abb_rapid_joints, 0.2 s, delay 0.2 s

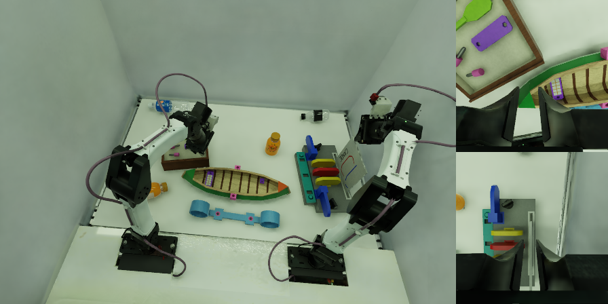R joints -27 95 95 -50 -22 -24, 395 -449 242, 69 7 -72, 9 -100 0, 18. L joints -24 99 83 -52 -3 -4, 348 159 134, 36 -11 -93, -33 -94 -2, 29. Camera -195 21 944, 56 2 -83, 7 -100 2
T_ROB_R: MoveAbsJ [-27.3,95.2,94.7,-50.3,-22.2,-24.4], vmax, fine, tool0;
T_ROB_R: g_MoveTo 18.1;
T_ROB_L: MoveAbsJ [-24.1,99.2,83.2,-51.9,-3.2,-3.5], vmax, fine, tool0;
T_ROB_L: g_MoveTo 28.7;

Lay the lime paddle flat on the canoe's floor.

T_ROB_R: g_MoveTo 18.7;
T_ROB_L: MoveAbsJ [-9.2,126.7,122.2,-76.5,12.3,57.7], vmax, fine, tool0;
T_ROB_L: g_MoveTo 22.0;
